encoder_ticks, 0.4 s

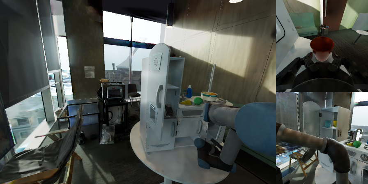R joints -225 18 63 -208 -141 45, 411 -490 41, -28 -82 -50, -95 32 0, 76. Camera 49 492 754, 88 -41 -23, -41 -91 3
-511,2253,2768,-324,446,2563,76

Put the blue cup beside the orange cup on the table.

-471,2046,3062,-382,429,2600,76
